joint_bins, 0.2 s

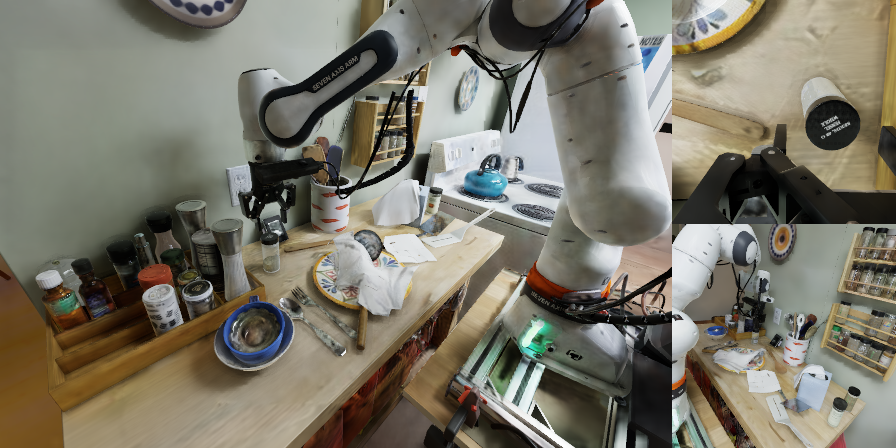R joints 12 26 21 -100 -12 124 40, 569 325 143, -2 -1 -100, 8 100 -1, 68. Camera 21 644 473, 62 -63 -46, -70 -72 4

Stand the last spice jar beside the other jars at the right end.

129 132 127 126 126 134 129 198
